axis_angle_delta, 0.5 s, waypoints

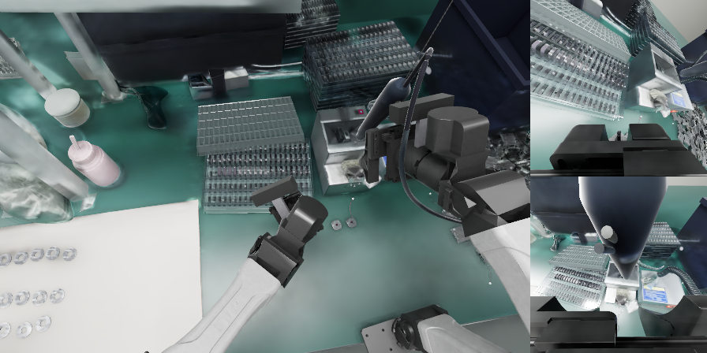R 335 -330 246, 77 -6 -64, -9 -100 -2, 74. L 313 -186 91, 60 -47 -65, -12 -85 51, 5. Camera 150 -13 788, 39 -14 -91, -35 -94 0

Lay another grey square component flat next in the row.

right position: 0.0 0.0 0.0; rotation: 0.34 0.92 -0.18 0.1
left position: -2.8 -2.1 -2.3; rotation: -0.91 0.13 0.39 8.8; gripper: 0.0
